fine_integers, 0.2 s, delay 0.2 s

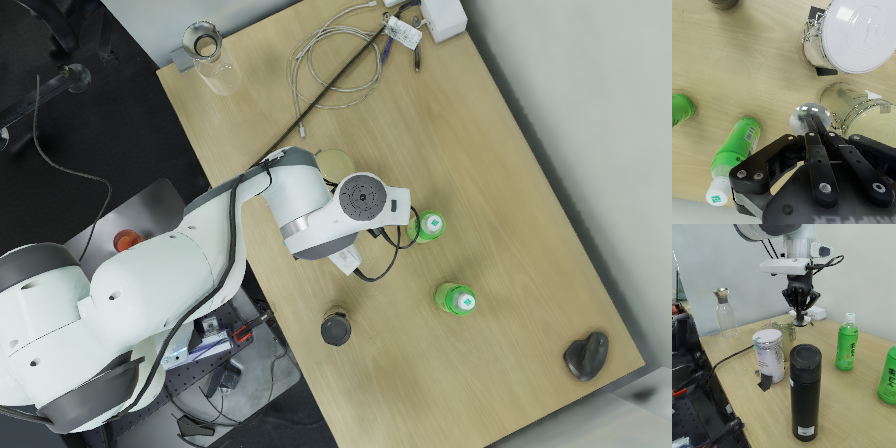R 496 -58 210, 1 2 -100, -13 99 1, 5. Camera 399 -127 1361, 4 6 -100, 81 -58 0
49565,-5813,21005,-2073,31197,240,500

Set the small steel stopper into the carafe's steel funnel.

47993,-22,23187,-1723,31415,-10,39
